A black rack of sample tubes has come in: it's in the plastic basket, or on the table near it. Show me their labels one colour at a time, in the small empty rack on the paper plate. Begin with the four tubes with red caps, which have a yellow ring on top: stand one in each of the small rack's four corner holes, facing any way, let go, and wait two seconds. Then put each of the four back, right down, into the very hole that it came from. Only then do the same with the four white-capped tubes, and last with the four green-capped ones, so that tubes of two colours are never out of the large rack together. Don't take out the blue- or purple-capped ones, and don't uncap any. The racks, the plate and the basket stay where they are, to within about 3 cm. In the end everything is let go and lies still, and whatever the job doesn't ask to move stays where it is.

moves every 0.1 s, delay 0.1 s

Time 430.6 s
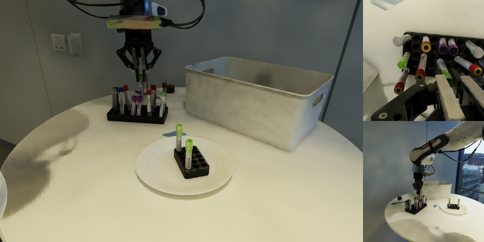C526 R467553434502600498400502503015e428464324

R495515502502498502490
R495512501502498502490
R495509501502498503490
R495506501502498503490
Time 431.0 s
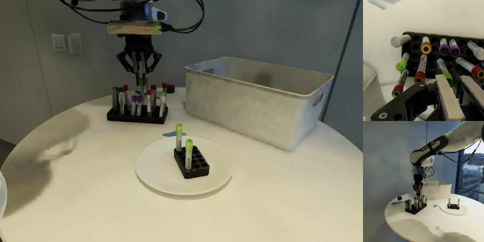C526 R467555435502600498400502503015e428464324

R495504501502498503490
R495504501502498503490
R495504501502498503490
R496504501502498502490
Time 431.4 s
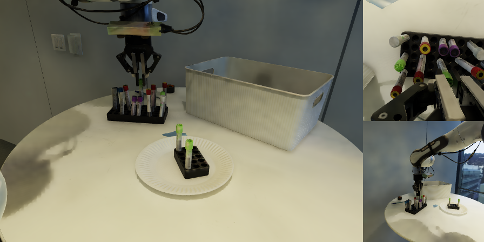C526 R466556435502600498400502502015e428464324

R498502500
hold
hold
R500498498
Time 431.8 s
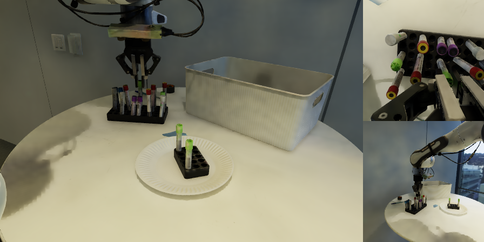C526 R466557435500600500400500501015e428464324

R499498498
R499498498
R499498498
R499499499
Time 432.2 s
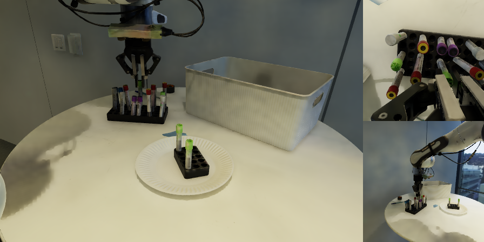C526 R466557435500600500400500500015e428464324

R500499499
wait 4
R501503500
R501506499
R502508499
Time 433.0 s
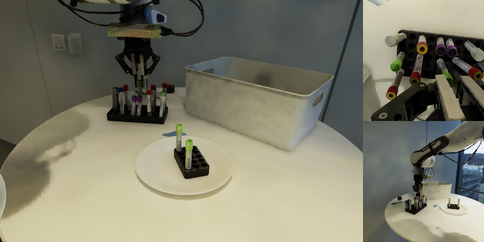C526 R465557435500600500400500500015e428464323

R502509499
R502510500
R501509501
R501507501
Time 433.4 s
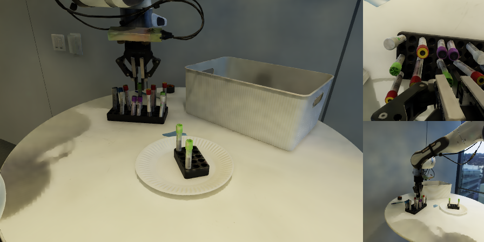C526 R466559434500600500400500501015e428464323

R501504502
R501503502
R502502503
R502502503
R502502502
R501502502
R501502502
R501504502
R501507502
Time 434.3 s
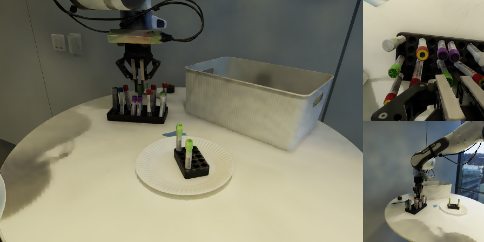C526 R466560434500600500400500501015e428464324

R501507502
R501508501
R501509500
R500508499
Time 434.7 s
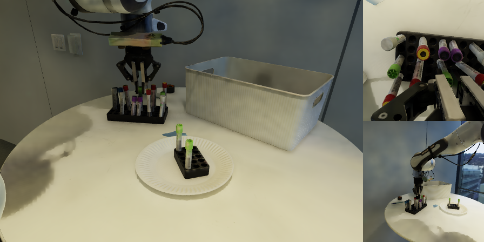C526 R466562435500600500400500501015e429465325

R500507499
R500506499
R500504499
R500502499
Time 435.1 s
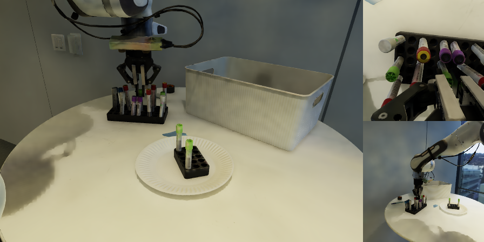C526 R466564435500600500400500501015e429465325

hold
hold
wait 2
R500500499500500500515
R500500499500500500515
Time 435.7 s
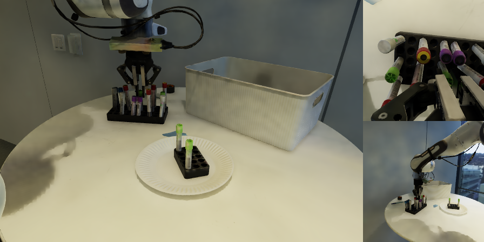C526 R466565435500600500400500501015e429465325

R500500499500500500515
R500499500500500500507
hold
hold
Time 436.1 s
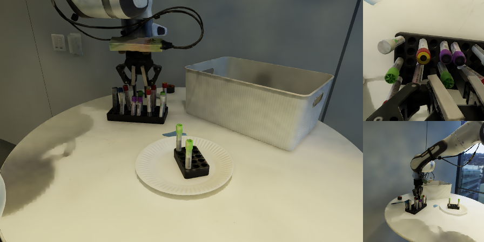C526 R466565435500600500400500501031e429465325

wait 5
R500492499499500500500
R499486497498500501500
R499478497
R499473496
R501466491
R504462486498501501500
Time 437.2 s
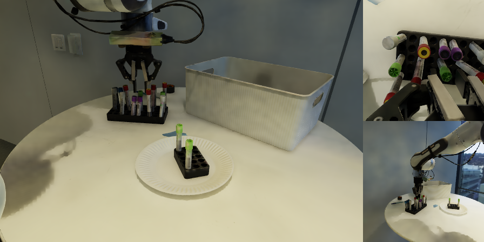C526 R466559435500600500400500501031e428464323

R510466474498503500500
R515471464498504500500
R517478459497505500500
R519486453497505500500
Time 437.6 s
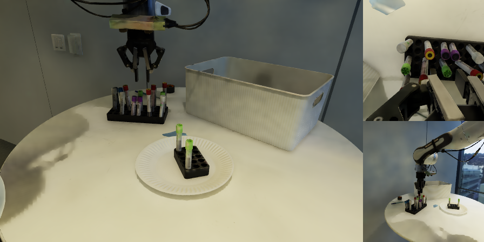C526 R469550430500600500400500503031e428463319

R520493449497505500500
R521497447498506499500
R521501445498506499500
R521503445498506498500
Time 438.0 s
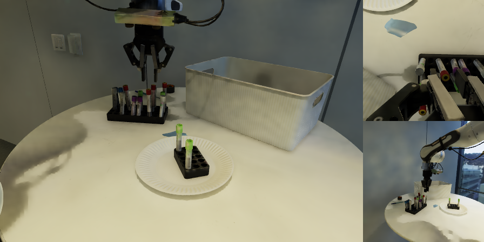C526 R477548417498600500401498511031e427461310

R521504447499506498500
R521505448500506498500
R521506450500506497500
R522506450500506497500
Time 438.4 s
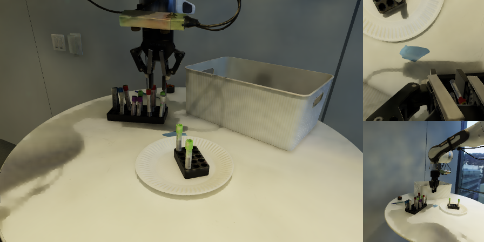C526 R484549403498600499402498517031e426460301

R522507451500506497500
R522506451500506498500
R521506453500506498500
R515504464500504497500
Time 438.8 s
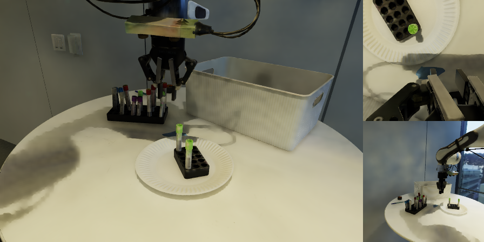C526 R489550391498600499403498523031e424460294

R513504469500503497500
R511505474500502497500
R511506475500502497500
R512505477
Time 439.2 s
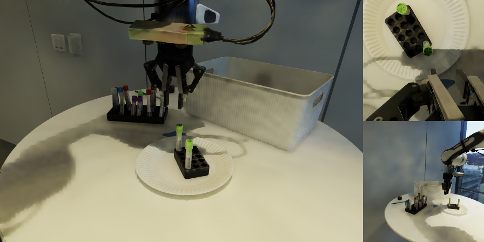C526 R493552382498600500404499527031e423460289

R511504479
R508502485
R505504489
R504506492499501498500
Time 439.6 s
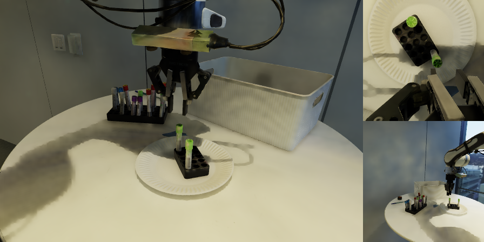C526 R495553378499600500404499528031e422461287

R504508493
R505509493
R505510494
R506508494
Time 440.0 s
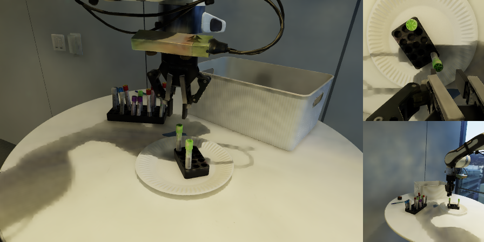C526 R495556377498600501404498529031e422461286

R506506495
R506503496
R506502496
R506501496
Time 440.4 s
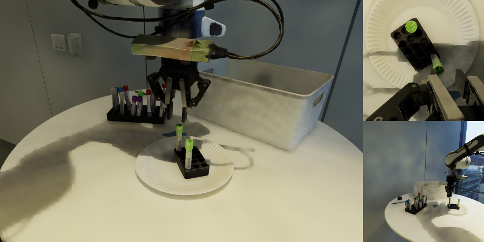C526 R495557377498600501404498529031e422461286

R506501496
R505501497
R503501498
hold
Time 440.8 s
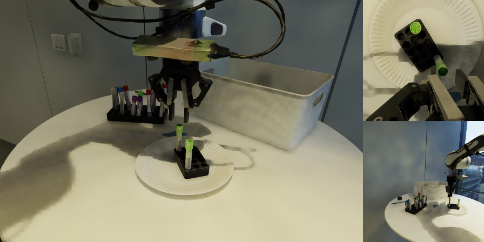C526 R496557376500600500404500528031e422461286

hold
hold
hold
R500504500
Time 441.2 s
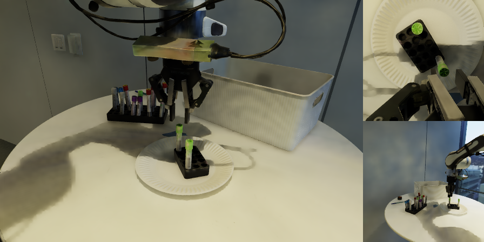C526 R497557376500600499404500528031e422461286

R500508500
R500514500
R500518500
R501518500
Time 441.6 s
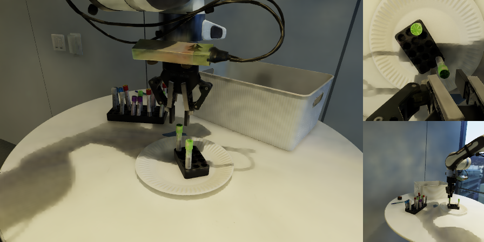C526 R496560376501600500404501529031e422461287

R501517500
R501511500
R501506501
R501502501
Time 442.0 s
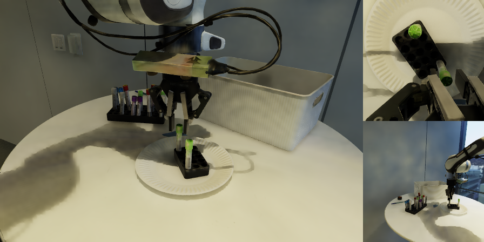C526 R496564375500600500404500529031e423460288

hold
hold
hold
R501500501500500500470
R501500500500500500470
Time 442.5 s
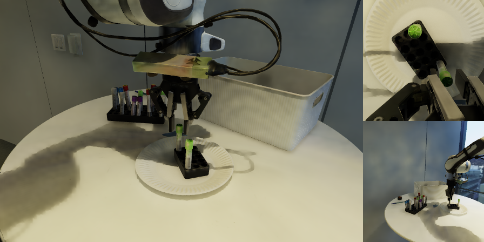C526 R496564375500600500404501529027e423460288

R501500500500500500473
R501500500500500500484
R501500500500500500485
R501500500500500500485
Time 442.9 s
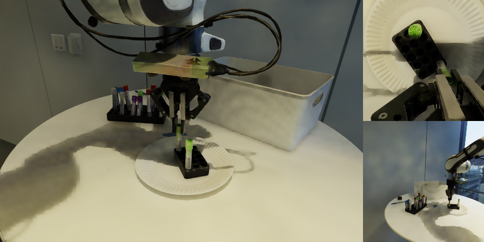C526 R497564375501600500404501529015e423460288

R501500500500500500485
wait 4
R496494499499500501490
R493489498498500501490
R493484498
R492480497
R492475498
R491472498
R485470503499499501490
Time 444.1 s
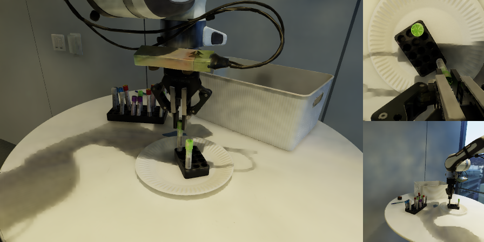C526 R497561376500600499404501529015e423460288

R479469508
R468473518499497501490
R460477526499496501490
R459482526499496502490
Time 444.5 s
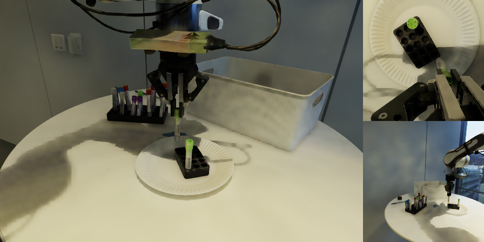C526 R493553380502600499404502527015e422460287

R457486528499496503490
R456489529500496503490
R456490530500495503490
R456493533499495503490
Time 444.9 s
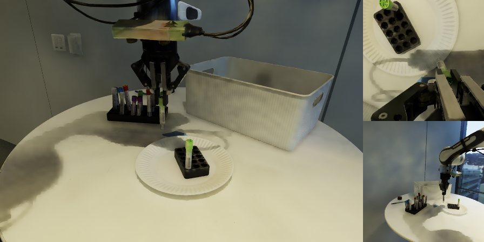C526 R484551387502600499403503522015e421460288

R457496536499495503490
R459498535499495503490
R460499537499495503490
R460500538500494503490
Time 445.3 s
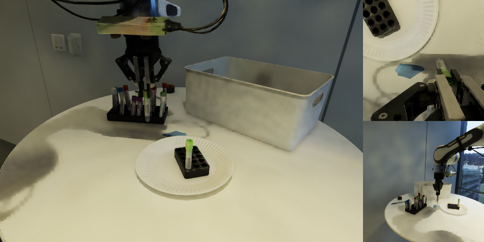C526 R473551398503600499401503516015e422460292

R462500538500495503490
R461500538501495503490
R460499539501495502490
R459499539501495502490
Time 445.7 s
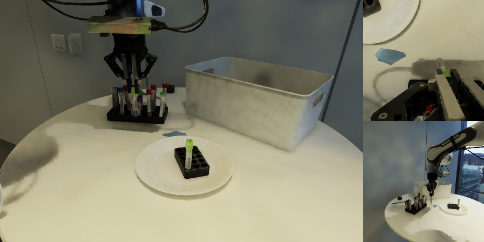C526 R464551408502600499400502509015e422460298

R458499539500495502490
R457499539500495503490
R459499537500496503490
R468499528500497503490
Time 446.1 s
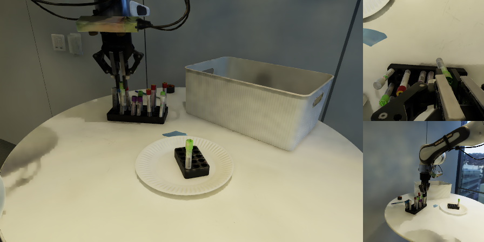C526 R455552417503600500400503504015e423460303

R472500525500498502490
R474500521
R474500520500499503490
R475500518500499503490
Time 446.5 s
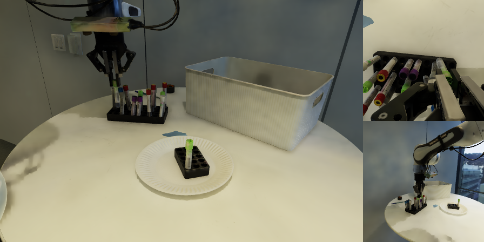C526 R448553424503600500400503501015e423460309

R477500516500499503490
R481502512
R484504509
R486506506
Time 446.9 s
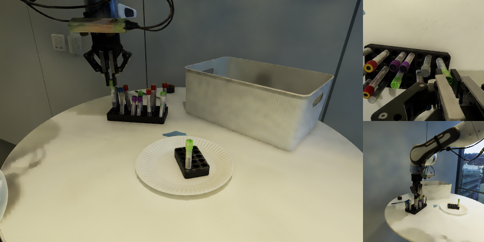C526 R446554427502600499400502500015e423461312

R486506505
R486507504
R486505503
R486502502
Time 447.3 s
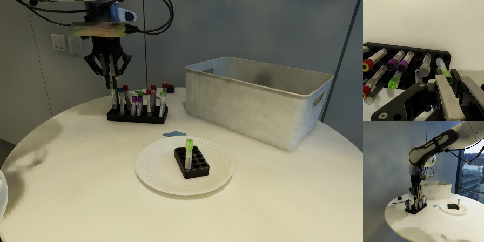C526 R446556428502600499400502500015e423461314

R486500501
R486499501
R487498501
R487498500
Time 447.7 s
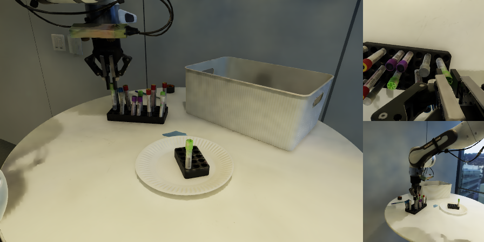C526 R445557428502600499400502500015e423461314

R489499500
R493499499
R496499499
R499499498
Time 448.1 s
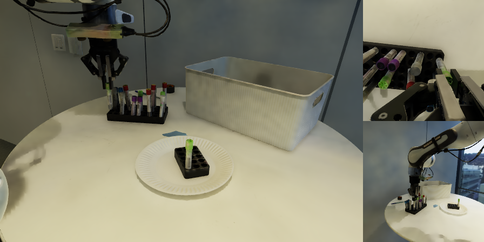C526 R442557429500600499400500500015e423461314

R500499498
R501499498
R501499498
R501499498
R501499498
R501499498
R501500498
R501500498
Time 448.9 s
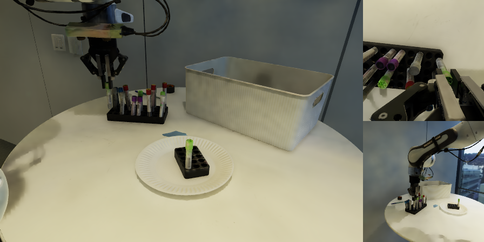C526 R442556429500600500400500500015e423461314

hold
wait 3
R501503500
R500506499
R500507499
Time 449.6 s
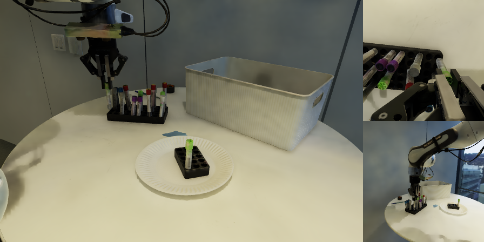C526 R442557428500600499400500500015e423461313

R501509500
R501510501
R501509502
R501507502
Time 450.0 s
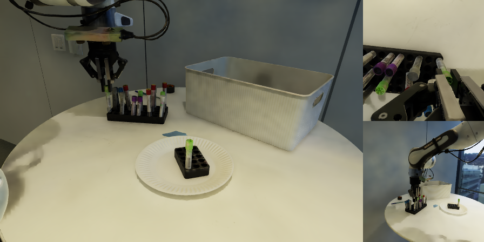C526 R442559428500600499400500500015e423461313

R501505503
R501503503
R501502503
R501502503
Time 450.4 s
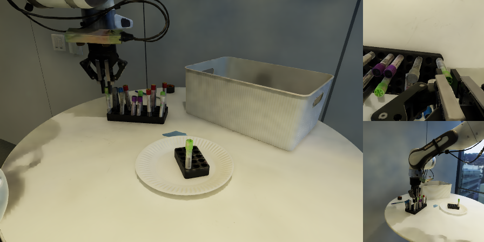C526 R442560428500600500400500500015e423461314

R501502503
R501502503
R501502503
R501505502
R501508502
R501509502
R501510501
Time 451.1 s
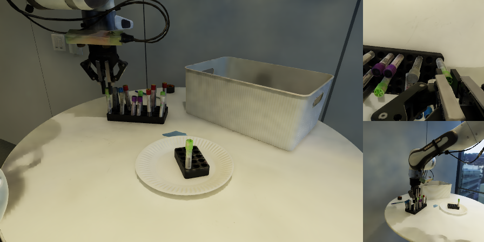C526 R442561428500600500400500501015e423461314

R500510501
R500509501
R500507501
R500506501
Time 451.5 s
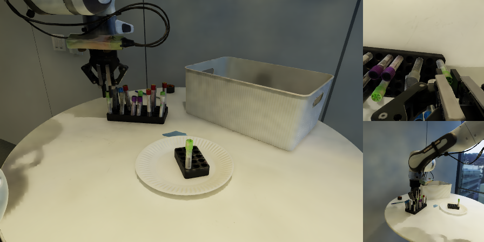C526 R442563428500600500400500501015e423461315

R500504501
R500502501
hold
hold
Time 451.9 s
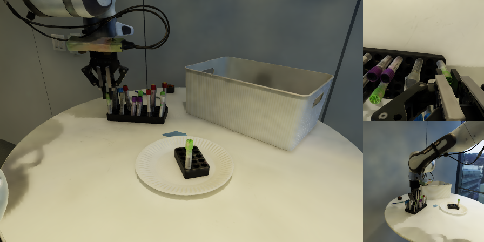C526 R442564428500600500400500501015e423462315

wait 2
R500501501500499500515
R500500501500499500515
R500500501500499500515
R500500501500499500507
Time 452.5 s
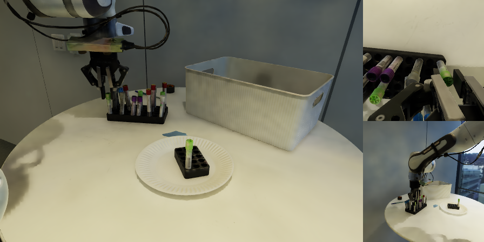C526 R442565428500600500400500501027e423462315

hold
hold
hold
hold
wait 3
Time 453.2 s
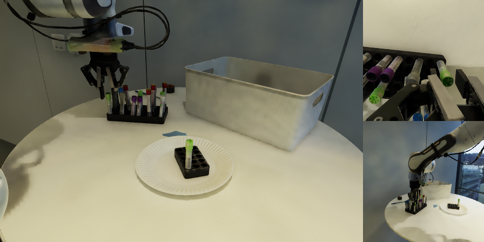C526 R442565428500600500400500500031e423462316

R500493499
R500486497498500500500
R500479497
R499473495
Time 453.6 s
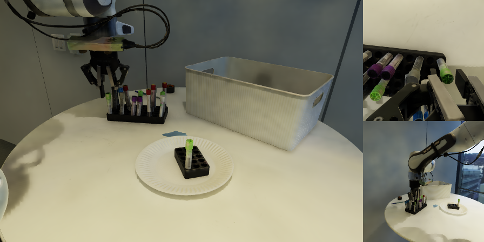C526 R442563429500600500400500500031e423462315

R506471486
R512470477498502500500
R521474466498503500500
R528478457498504500500
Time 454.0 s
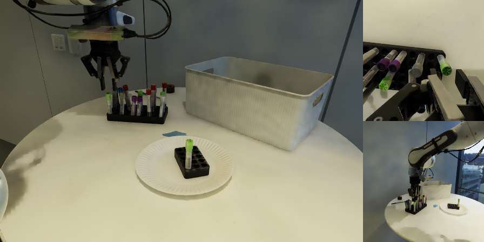C526 R444557428500600500400500500031e423461313

R530483454498504500500
R530488450499504500500
R529491448499504499500
R529493446499504499500
